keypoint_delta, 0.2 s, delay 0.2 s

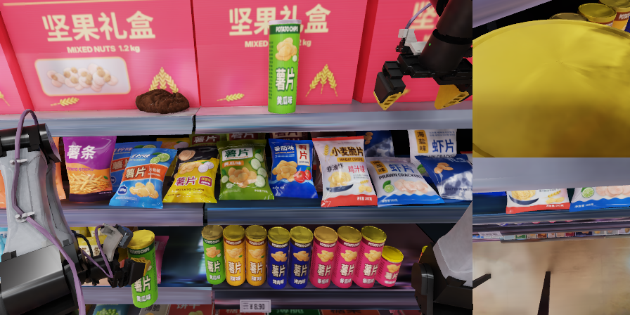R 340 109 498, 3 88 47, 100 0 -6, 93. L -280 518 532, 66 34 67, 71 -1 -70, 68. Camera 427, -1 40 92, 100 3 0

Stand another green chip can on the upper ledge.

R500500500 L522363492497487511505487501
